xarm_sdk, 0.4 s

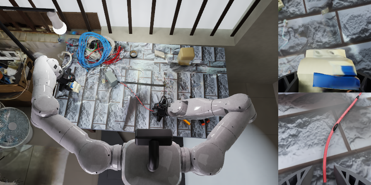R 308 -42 11, 16 59 -79, 96 -28 -1, 27. L 429 470 112, -6 -25 -97, -97 23 0, 50. Camera -23 48 1292, 34 1 -94, 3 -100 0
right.set_servo_cartesian([308.5, -41.9, 11.0, -179.5, -37.8, 73.7])
right.set_gripper_position(259)
left.set_servo_cartesian([428.7, 470.5, 111.7, 179.9, -14.7, -103.0])
left.set_gripper_position(470)

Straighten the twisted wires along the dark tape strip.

right.set_servo_cartesian([310.7, -41.8, 11.1, -179.7, -37.9, 73.6])
right.set_gripper_position(255)
left.set_servo_cartesian([428.5, 470.5, 111.5, 179.9, -14.6, -103.0])
left.set_gripper_position(66)
